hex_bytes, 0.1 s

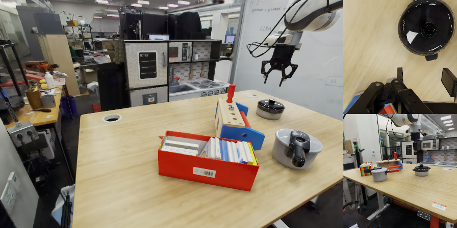R 483 208 763, -3 100 1, 83 3 -56, 59. Camera 392, 1 45 89, 100 -2 0

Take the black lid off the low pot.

84A81D81F7F78007D2573
